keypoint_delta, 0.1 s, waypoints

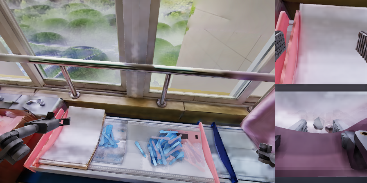R 909 878 344, 77 56 32, -39 1 92, 32. L -419 647 439, 3 69 72, 100 1 -4, 81. Base. Camera 809, 2 69 72, 100 -3 0

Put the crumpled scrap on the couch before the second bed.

R503500500501500500495500508 L500501500500500499500500500 B500500500
